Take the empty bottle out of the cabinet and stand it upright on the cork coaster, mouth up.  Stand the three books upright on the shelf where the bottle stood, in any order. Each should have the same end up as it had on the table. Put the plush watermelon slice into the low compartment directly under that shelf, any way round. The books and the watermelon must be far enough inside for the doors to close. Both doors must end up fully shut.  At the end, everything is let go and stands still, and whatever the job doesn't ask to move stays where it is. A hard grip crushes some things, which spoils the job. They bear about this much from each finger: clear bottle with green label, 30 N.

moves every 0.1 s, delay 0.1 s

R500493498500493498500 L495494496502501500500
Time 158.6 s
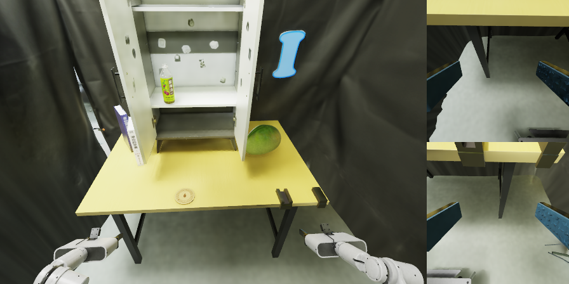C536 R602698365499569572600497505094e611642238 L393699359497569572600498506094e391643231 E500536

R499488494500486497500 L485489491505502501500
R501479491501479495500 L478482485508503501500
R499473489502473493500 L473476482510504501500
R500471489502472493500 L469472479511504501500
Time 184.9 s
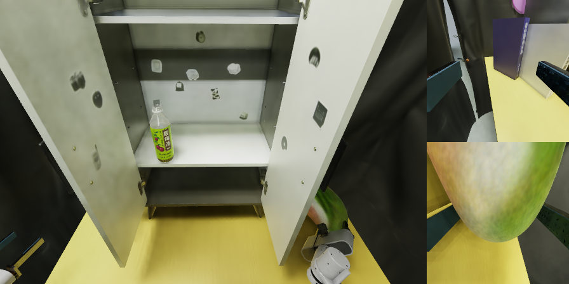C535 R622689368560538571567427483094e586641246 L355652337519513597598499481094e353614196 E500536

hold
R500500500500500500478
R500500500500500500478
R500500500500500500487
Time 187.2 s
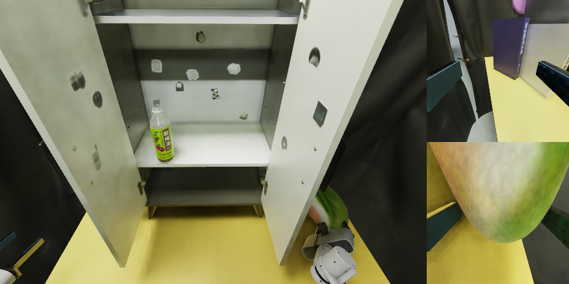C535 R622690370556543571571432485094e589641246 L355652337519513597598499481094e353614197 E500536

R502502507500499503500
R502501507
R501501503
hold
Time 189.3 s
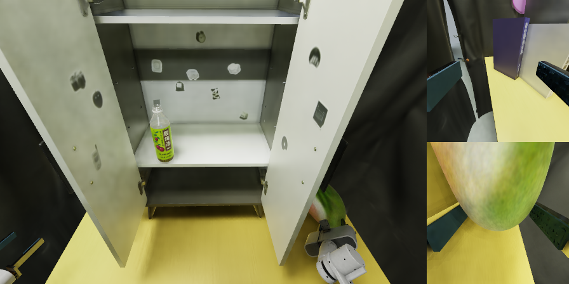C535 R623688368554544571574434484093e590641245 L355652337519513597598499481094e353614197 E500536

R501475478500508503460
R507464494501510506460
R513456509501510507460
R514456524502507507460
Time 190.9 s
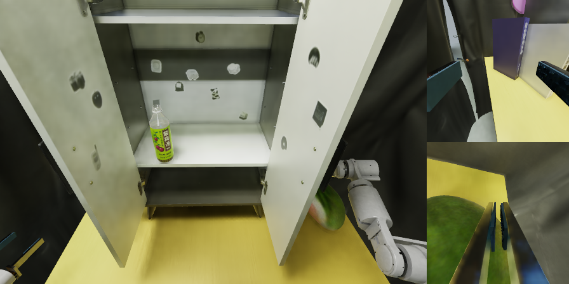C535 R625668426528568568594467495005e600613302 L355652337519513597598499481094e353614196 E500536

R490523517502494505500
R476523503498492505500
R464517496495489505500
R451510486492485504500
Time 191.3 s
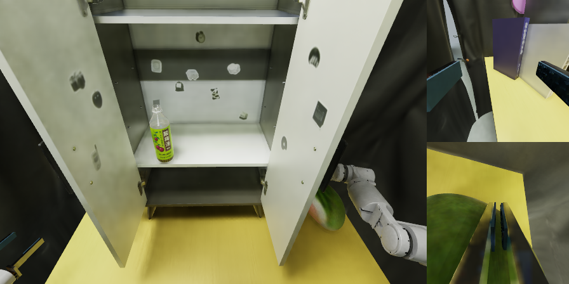C535 R617677431513571569596474509005e602607307 L355652337519513597598499481094e353614196 E500535

R445503478490483502500
R444504468491480500500
R447502465494478499500
R453504458498476498500
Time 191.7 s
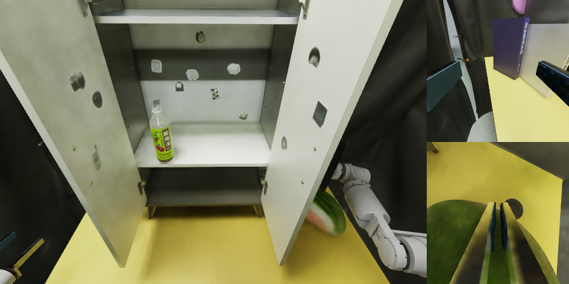C535 R596678421496579562590477536005e602613302 L355652337519513597598499481094e353614196 E500536

R458503453500475498500
R465504447501475498500
R470502445503475498500
R478503440504477498500
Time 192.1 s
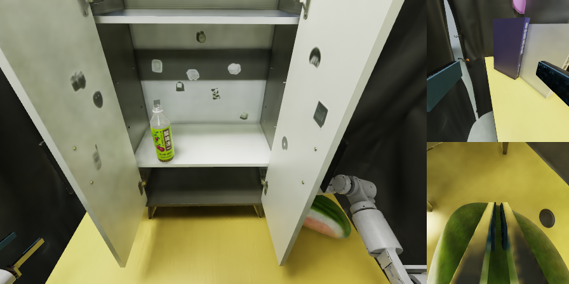C535 R578678401475578557570473566005e607625287 L355652337519513597598499481094e353614196 E500536

R485503439504479499500
R493501439504480498500
R500503438503481498500
R507502439503483498500
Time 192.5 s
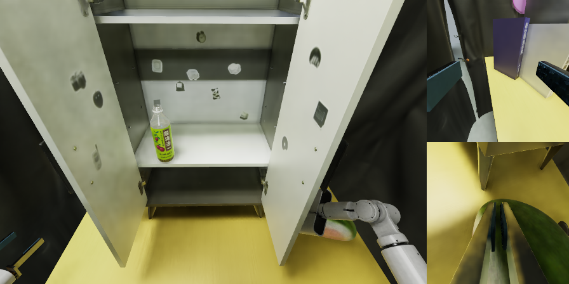C535 R572678375460575552544466583005e622632269 L355652337519513597598499481094e353614197 E500536

R512502438503484497500
R512501450503487498500
R510500462503490498500e534487472
R504489481504491499500e526487487
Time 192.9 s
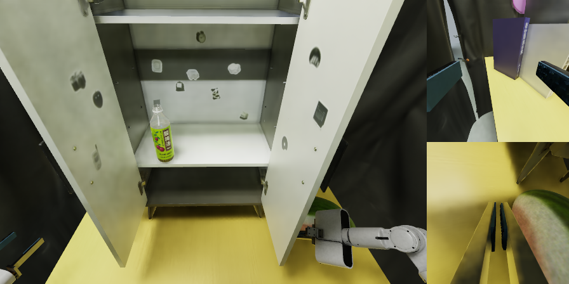C535 R577678350451574546522460589005e639631252 L355652337519513597598499481094e353614197 E500536

R500479497505492500500
R497468504508492501500
R496459507510491502500
R510464506508492501500
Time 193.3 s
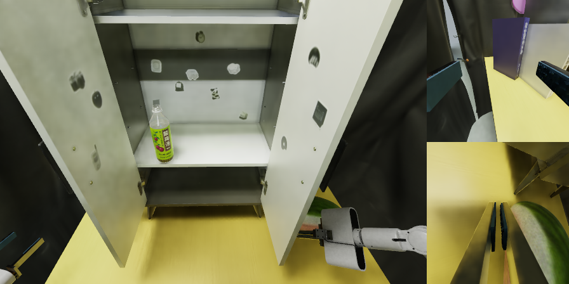C535 R576666350444568546511451586005e647625251 L355652337519513597598499481094e353614196 E500536

R523472505507494499500
R540482503506496497500
R554489500504498496500
R561496499503499495500
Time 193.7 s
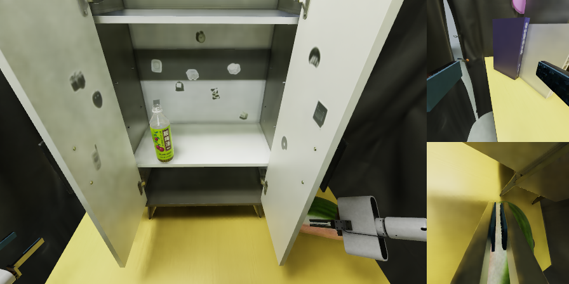C535 R591656351442566549503442582005e657618249 L355652337519513597598499481094e353614197 E500536

R563501498503500495500
R562505498503500495540
R562506498503500495540
R561507498505500495540
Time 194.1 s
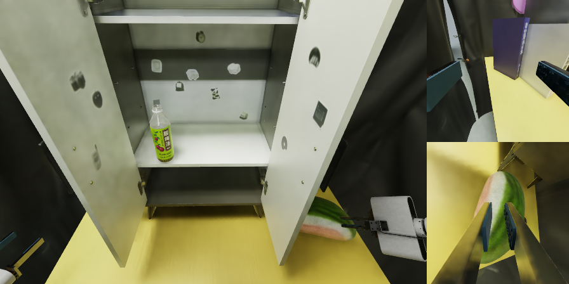C535 R619657352447567552498437578028e664612243 L355652337519513597598499481094e353614197 E500536

R559509498506500494540
R546510498505501495540
R535509498505501497539
R518504499503500499526
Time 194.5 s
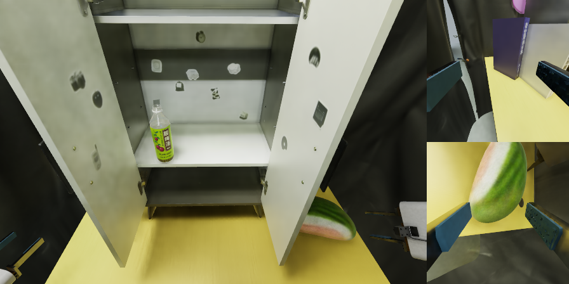C535 R638660352452566558493432573075e666610239 L355652337519513597598499481094e353614197 E500536

R503501500500500500513
hold
hold
hold
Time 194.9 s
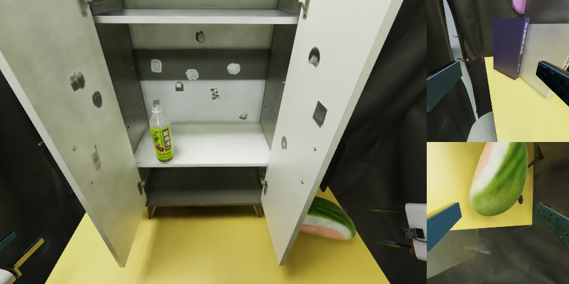C535 R641661352453566559493431572094e665610240 L355652337519513597598499481094e353614197 E500536

hold
R497498507497503502500
R495495513494507504500
R491493521491511506500
R489491528488514507500
R488490532488515507500
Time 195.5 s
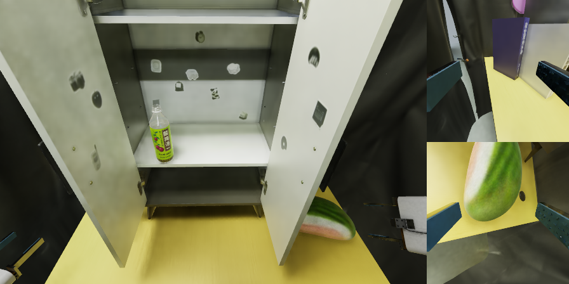C535 R636659359455570556512443581094e666608247 L355652337519513597598499481094e353614197 E500536

R487491532488516507500
R486492531489518506500
R485493532489519506500
R484496533489520506500
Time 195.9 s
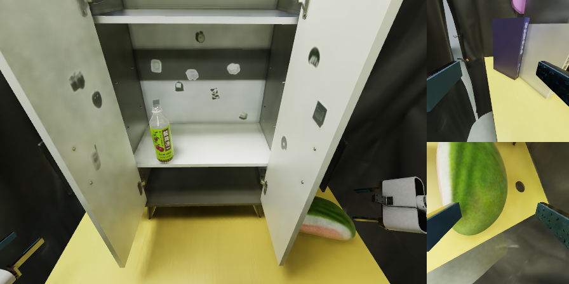C535 R631655373463576554540461583094e663606263 L355652337519513597598499481094e353614197 E500536

R483497533489522505500
R481500533490523505500
R480501534491524504500
R477507532490527504500 Le505504499
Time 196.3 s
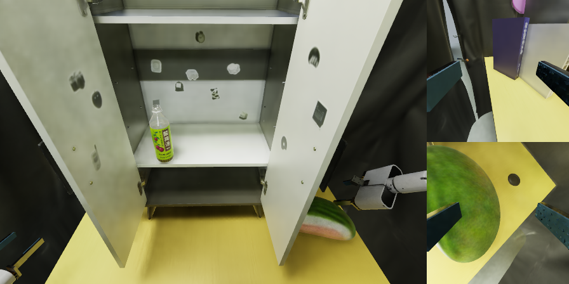C535 R623656386476582552571479567094e651608280 L355652337519513597598499481094e353614196 E500536

R477509532490529504500 Le506504499
R478514530492529505500
R478518531493530505500
R482527527496531505500
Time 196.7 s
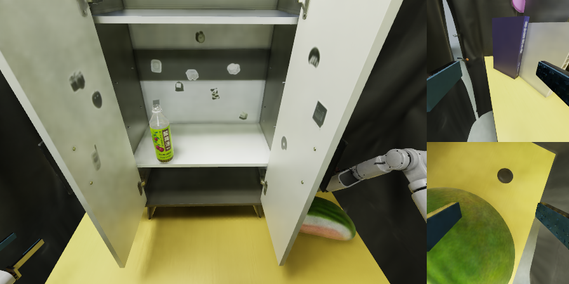C535 R615663399492588546595493529094e633609295 L355652336519514597598499481094e353614196 E500535

R485531524499531505500
R493537515501528503500 L510506493498508502500
R496542510503525502500 L519511486496515504500
R496533500503517501500 L529518479495523508500
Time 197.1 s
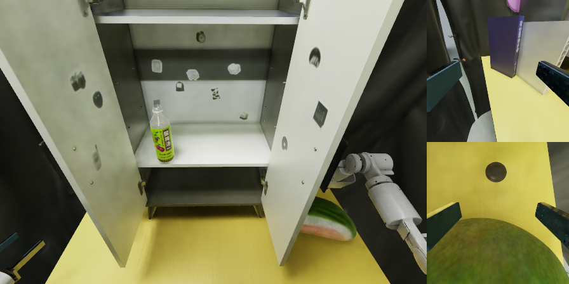C535 R611678407508587548599499485094e616612300 L358654334529516594596502471094e348610199 E500535

R494522491502511501500 L538521474495530510500
R491510484501504500500 L540522472496532511500
R487503479500497500500 L540520472497531511500e472479537
R480502471500491500500 L540521472497532512500
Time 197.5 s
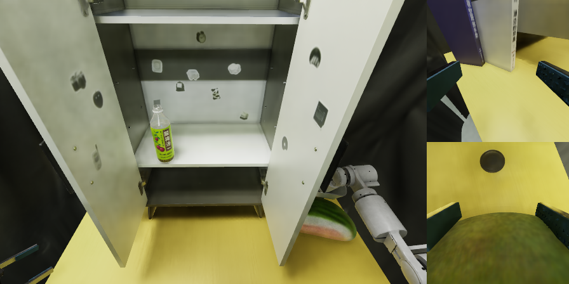C535 R606683401510586549598501478094e613619294 L375663322563529572572512432094e333599211 E500535

R474502465500487500500 L540520473499532513500
R470504454497484500500 L540518475501531513500
R470504448494483500500 L539517476502530513500
R472505443492482500500 L540516477504531515500
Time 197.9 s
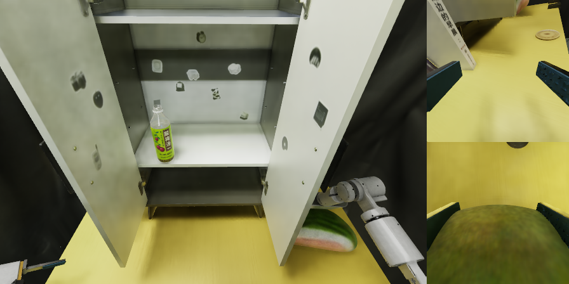C535 R596684386501587548600501497094e618625284 L391671312581542541536520409094e325593227 E500535

R475504442492482499500 L541515479505531515500
R481504446493483499500 L540512482506527514500
R484504447493483499500 L539507488508525514500
R490502458495487499500 L544506491509516510500
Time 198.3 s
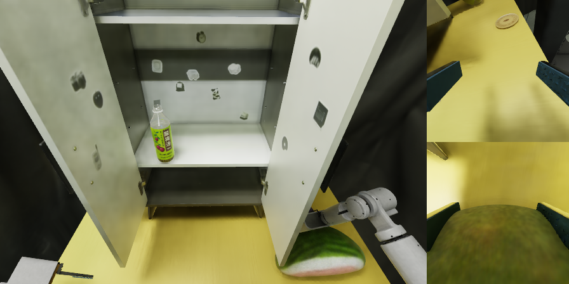C535 R585685359489593536596500527094e627628274 L411678302580560505483530406094e324590246 E500535

R494502466496490499500 L550504494510508506500
R502497485500494499500 L555505491508501501500
R508493501504497500500 L556504491507496497500
R519488516512498501500 L557504491506491495500
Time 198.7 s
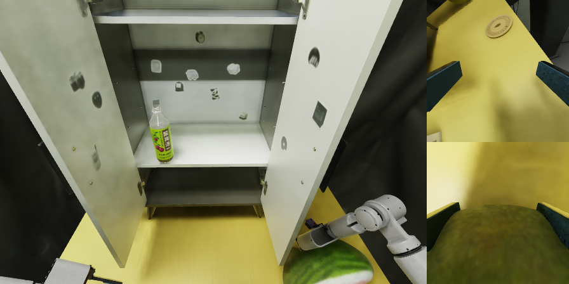C535 R585685351487593533593500536094e632628269 L431679300577563509478540411094e327595251 E500535

R527485525518499501500 L557504492506488493500
R535484528521499499500 L555504493507486492500
R542481531525498497500e537486466 L557503492507485492500
R545482523523496495500e540480465 L556502493507483492500
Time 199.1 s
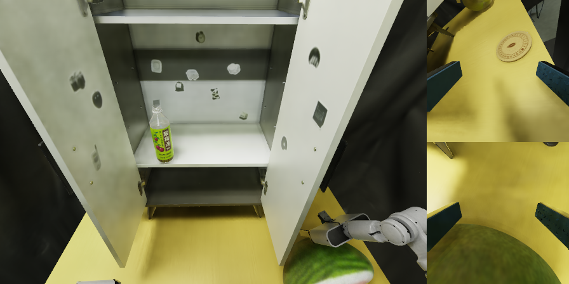C535 R600677364486577562592487537094e645625257 L458681297579551533502551414094e339613241 E500535

R545484515521494493500 L556502494508482491500
R543487508518492492500 L543502494507486493500e557544428
R542490502516491492500 L530502495505489495500
R539492498514491492500 L520501496502493497500
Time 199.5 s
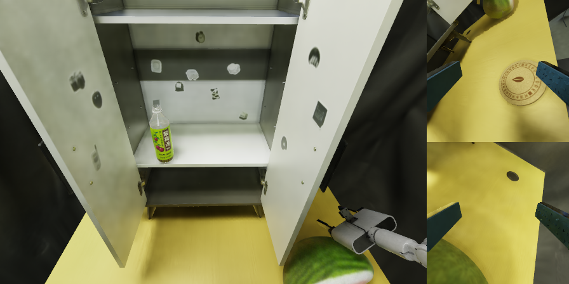C535 R615670369485560579586469540094e659615246 L475681295575540552524557422094e355629225 E500535

R538495494512491491500 L512500498503497499500
R537500490510490490500 L512500499502496498500
R538504487509490489500 L515500499504495498500
R539512481506489487500 L517500499504493497500
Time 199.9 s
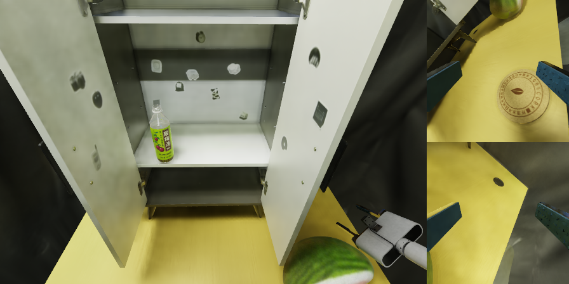C535 R632670366480547586575451544094e672599242 L481682295572536559531559426094e365633217 E500535

R537519476504487486500 L518500499504493498500e528509485
R528520468502483486500 L521500499504492497500e533509482
R518520461499481487500 L522501497505492497500
R503513454496476487500 L520500499505493498500
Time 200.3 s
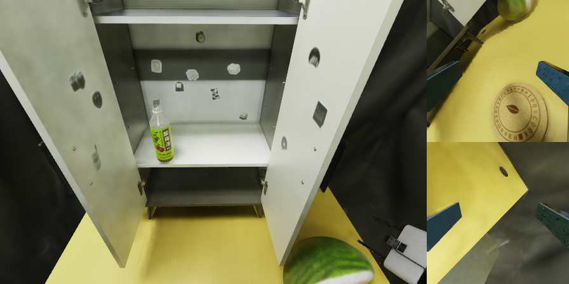C535 R646679352469549582549435557094e677584246 L490682294565528570543563435094e378637213 E500535

R490508449493472487500 L518499499504493498500
R493502471496483492500 L510499500502496499500e520502490
R500500493500496497500 L504499500e507500493
hold
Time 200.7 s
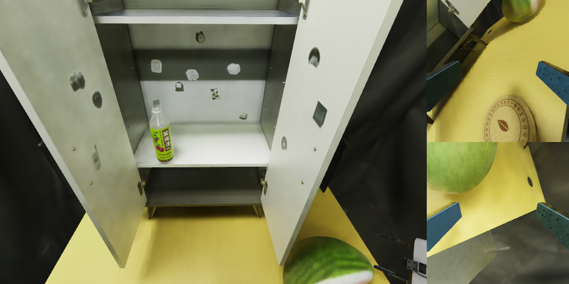C535 R645681340457557570525433570094e679576247 L495683294561525575547564440094e386638211 E500535

hold
hold
hold
R493505492499500500500 L491499503499509501500
R487511483 L483500506497518504500
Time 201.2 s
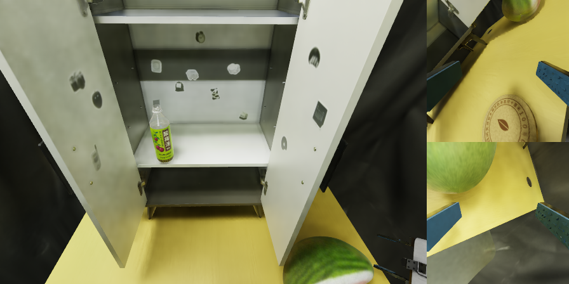C535 R644681339458557570525433570094e679576247 L495683293564526573545564438094e383638212 E500535

R481515481498500499500 L480500503497522506500
R475517482 L484501495497524506500
R470513489 L490501497499514504500
R466510496498500501500 L496500501500503502500e495498502
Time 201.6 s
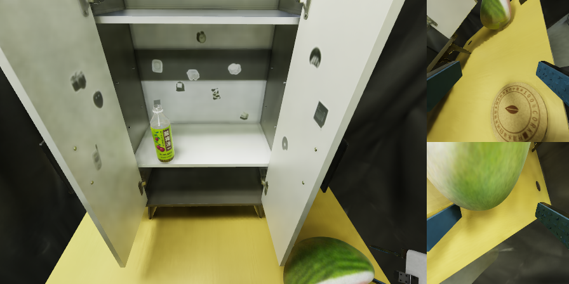C535 R634687331458559569524434571094e679579245 L487683294580534549518564425094e365634227 E500535

R472505505499497500500 Le503501492
R479502511500495499500
R487500518500492498500
R491499522500490498500
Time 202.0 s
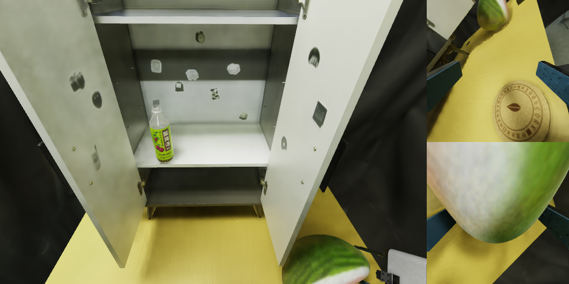C535 R624689335454561564519436574094e677583249 L487683293580535549519563425094e364634227 E500535

R490499527501488498500
R487498533501486498500
R483498534501484497500
R481498534501484497500
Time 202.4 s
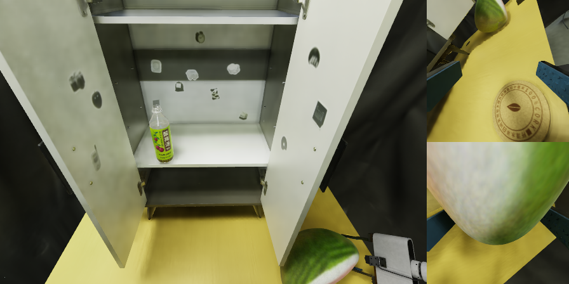C535 R620689346446562557505435576094e674584259 L487683293580535549519563425094e364634227 E500535

R480498526501487498500
R479498518501489498500
R475499501500493499500
R472499487500497501500
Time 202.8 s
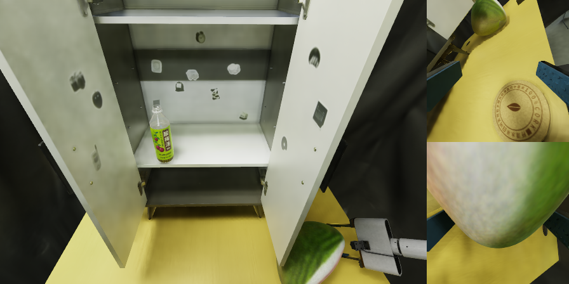C535 R612688355439563547490435575094e669587270 L487683293580535549519563425094e364634227 E500535

R474500482
R477501482500499502500
R488501490
R497501497
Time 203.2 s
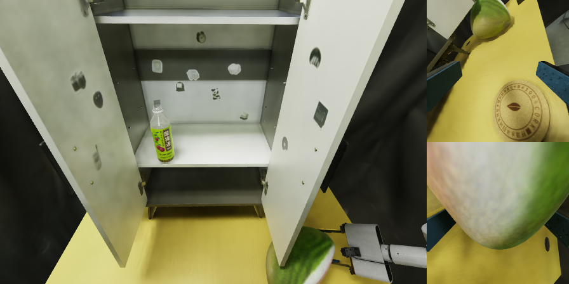C535 R600688348436562545489434575094e669587269 L487683293580535549519563425094e364634227 E500535

hold
hold
R495500495500499500500
R489500491499498501500
R484501487
